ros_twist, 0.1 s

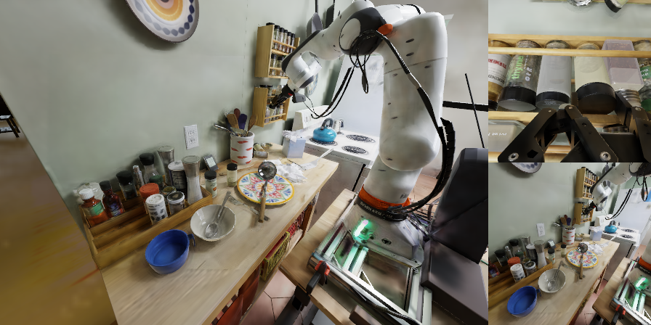R 700 -297 314, 69 6 -72, -10 100 -1, 49. Camera 7 633 457, 63 -63 -45, -69 -73 5

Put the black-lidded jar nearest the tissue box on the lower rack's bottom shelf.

twist: {linear: {x: 0.000, y: 0.000, z: 0.000}, angular: {x: 0.00, y: 0.00, z: -0.06}}
gripper: {position: 0.008}
